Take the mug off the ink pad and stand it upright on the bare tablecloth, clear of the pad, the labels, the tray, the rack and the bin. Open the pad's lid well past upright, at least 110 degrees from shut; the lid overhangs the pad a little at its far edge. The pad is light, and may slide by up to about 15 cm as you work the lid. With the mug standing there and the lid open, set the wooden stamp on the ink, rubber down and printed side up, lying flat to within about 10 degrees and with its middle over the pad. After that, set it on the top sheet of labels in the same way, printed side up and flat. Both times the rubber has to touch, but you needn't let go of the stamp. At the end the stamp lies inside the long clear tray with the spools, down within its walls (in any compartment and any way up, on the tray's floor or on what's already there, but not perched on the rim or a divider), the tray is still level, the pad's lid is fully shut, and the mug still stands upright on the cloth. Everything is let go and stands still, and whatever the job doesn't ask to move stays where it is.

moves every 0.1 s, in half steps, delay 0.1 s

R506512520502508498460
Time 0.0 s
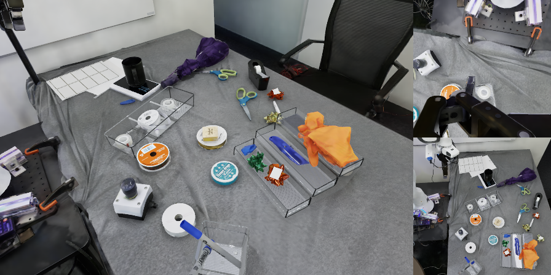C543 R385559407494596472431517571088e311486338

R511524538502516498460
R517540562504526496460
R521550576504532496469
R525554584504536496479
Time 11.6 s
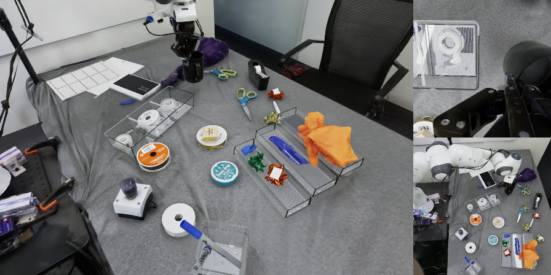C543 R476622480497600499557503582005e398515401

R544544523502500492495
R540538523502500492495
R540532523502500490495
R542526523502500488495
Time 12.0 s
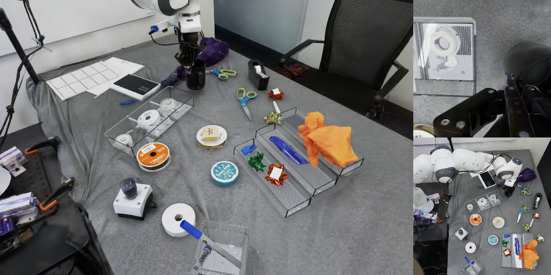C543 R477631480495600498557505582005e401521402

R542522523504500488495
R542518523502500488495
R540510521502500488495
R540510521502500488495
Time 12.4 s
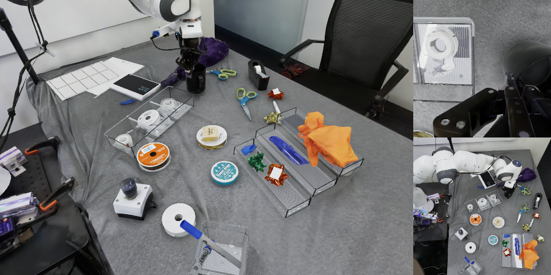C543 R477634481494600498557505582005e402523403

R540512521502500486495
R540512521502500486495
R538516521502500488495
R538518519502500488495
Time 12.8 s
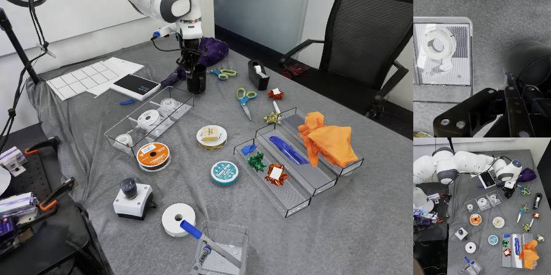C543 R478634481495600499557504582005e402523403

R538518519502500488495
R536518517502500488495
R536518517502500488495
R536518517502500488495
R534518517500500488495
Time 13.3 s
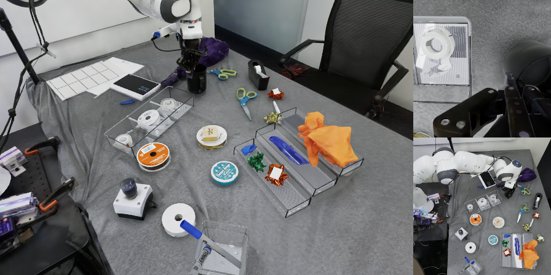C543 R478634481495600499557503582005e402524403

R534518515500500488495
R530516512500500490495
R522514508500500494495
R516512504
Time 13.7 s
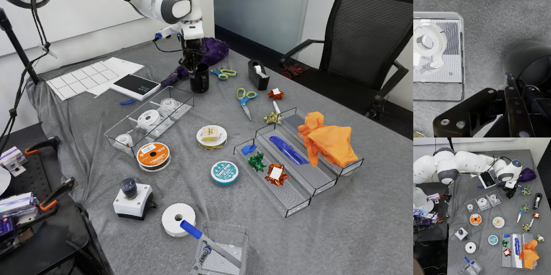C543 R481635483498600500557501582005e402525404

R512512500
R508512500
R506512498
R506510498
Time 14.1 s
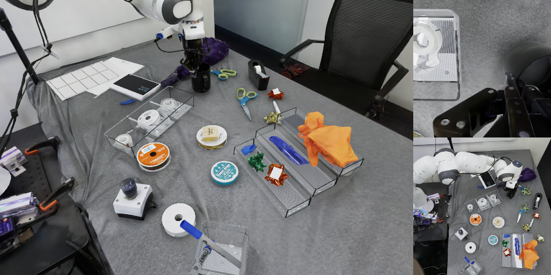C543 R482635484499600501557500582005e403526405

R504510496
R504510496
R502510496
R502510496
R502510496498500498530
R502510496498500498530
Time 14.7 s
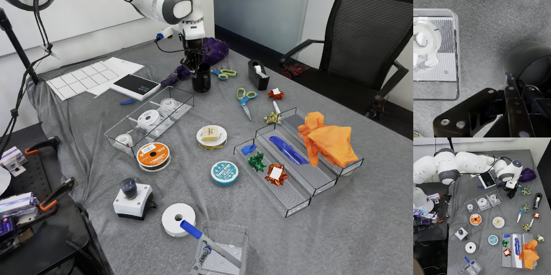C543 R482635484499600501557500582006e403526405

R502510496498500498529
R504500500498500498519
R504486502500500498510
R504478504
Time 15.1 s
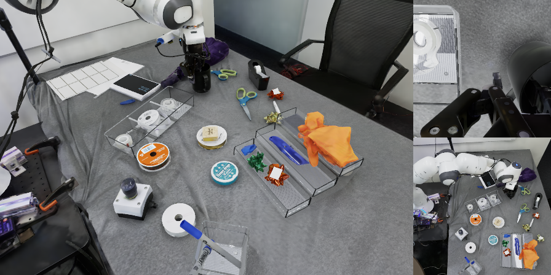C543 R482639483500600500557501582034e403528405

R502480502
R498486498
R494492496
R492494494
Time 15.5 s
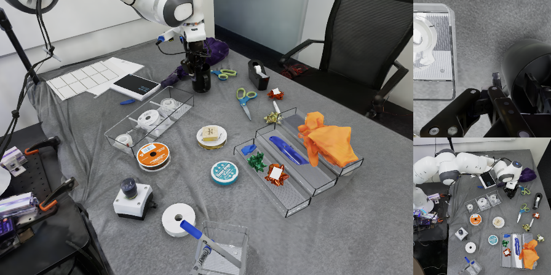C543 R483637484501600500557499582035e403528405

R492498494
R490498494
R492500494
R492500496
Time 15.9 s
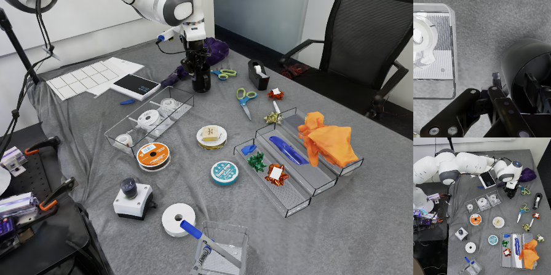C543 R483637484501600500557499582035e403527405

R494476496
R494452498
R496424498
R494408500
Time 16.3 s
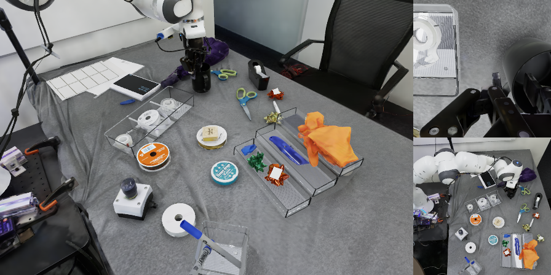C543 R483633483501600499557500582035e402525405

R474414508498502504540
R452428517496502506540
R428464529494502510540
R413492539492502510540
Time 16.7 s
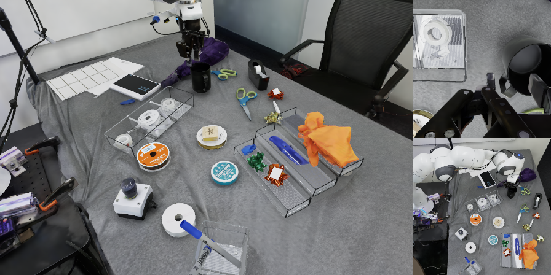C543 R480620484500600497557503582051e399520404

R407514541492502512532
R407524541492502512523
R411524539490502512513
R413522539490502512500
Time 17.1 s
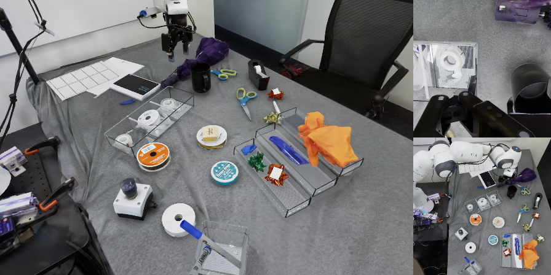C543 R464621490495599489557512581088e395518408

R415522543492502512500
R417524545492502512500
R419528549492502512500
R419528551492502512500
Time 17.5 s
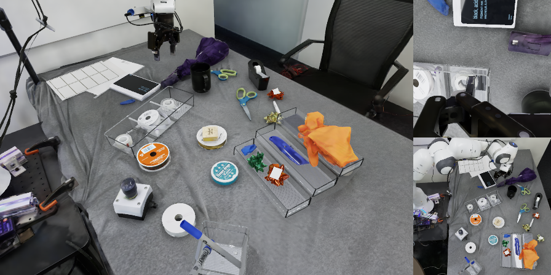C543 R452622493491598483556519580088e391518412

R419530555494502512500
R421528559494502512500
R421528559494504514500
R421528561494504514500
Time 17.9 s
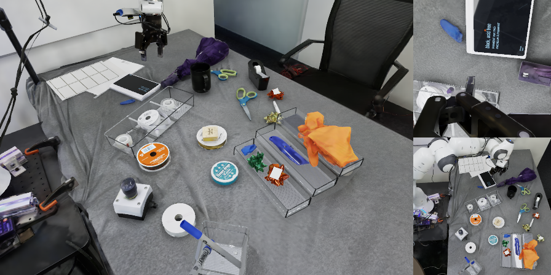C543 R439624498488596476555527579088e388520417

R425536561494504514500
R427544561494504514500
R439564555496504512500
R453574549498504510500
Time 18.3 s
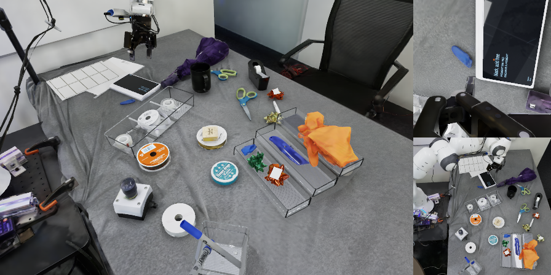C543 R426627503483594470555534577088e385525422

R471568542500504510500
R487566534502504508500
R498558528504504508500
R504552526506504506500
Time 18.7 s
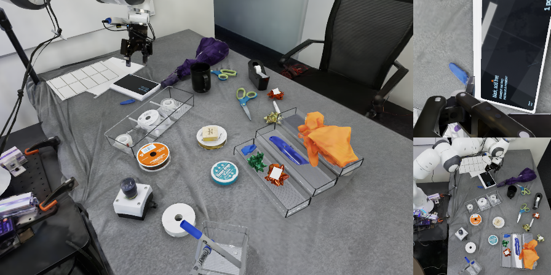C543 R420636505482593467554537575088e384532426

R504546526506502506500
R504542526506502504500
R504536528506502504500
R504536528508502504500
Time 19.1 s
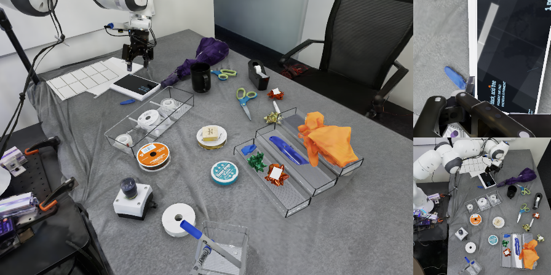C543 R420641505480592467554539575088e385536427

R504536526508502504500
R504536526508502502500
R506536526508502502500
R506532528508502502500
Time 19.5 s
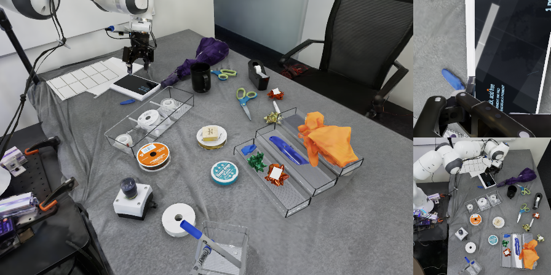C543 R420643505480592466554539575088e385538427

R506526528508502502500
R508522528508502502500
R506520528508502502500
R506518526508502502500
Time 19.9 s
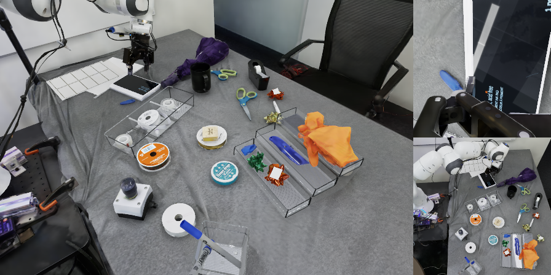C543 R420645505480592466554539575088e385539427

R506520526508502502500
R506518524508500502500
R508512518
R506504512
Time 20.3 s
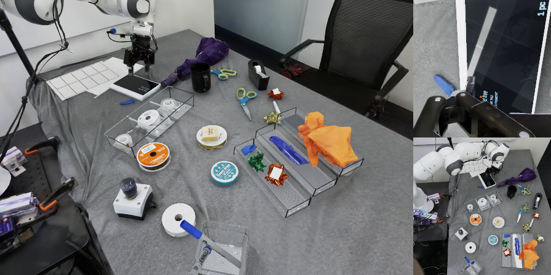C543 R420647507479593469555538575088e385541428

R506496506
R504494502
R500494500
R498496496
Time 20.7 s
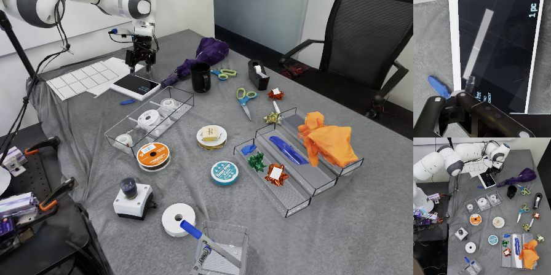C543 R421647509479593470554536576088e385543428

R498498494
R498498494
R498498494
R498498494
R498498494
R498498494
R498498494
R496498494
R496498496
R498498496
R498496498
